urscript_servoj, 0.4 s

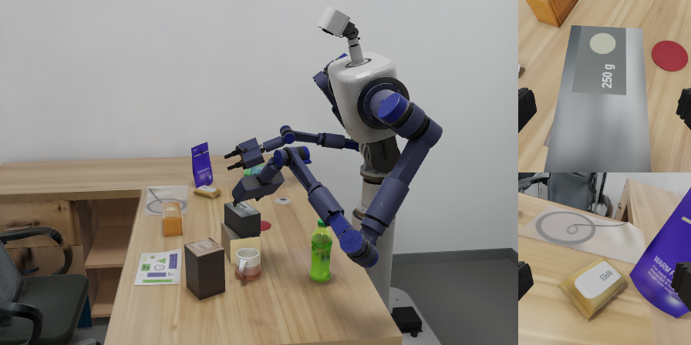R joints -110 68 109 -134 23 31 -10, 449 -436 157, 93 -1 -36, 8 -96 25, 82. L joints 36 68 -36 -115 -43 72 -4, 420 120 207, 30 -61 -73, -89 -45 0, 82. Camera 562 1773 913, -10 -93 -34, -99 11 0
servoj([-1.9208, 1.1929, 1.8959, -2.3459, 0.3983, 0.5445, -0.1698]) # right
rq_move(0) # right
servoj([0.6346, 1.1942, -0.6264, -2.0146, -0.7579, 1.2523, -0.0698]) # left
rq_move(0) # left

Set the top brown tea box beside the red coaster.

servoj([-1.9181, 1.1904, 1.8998, -2.3485, 0.4011, 0.5497, -0.1688]) # right
servoj([0.5346, 1.1572, -0.5540, -1.9812, -0.8582, 1.2713, -0.0578]) # left
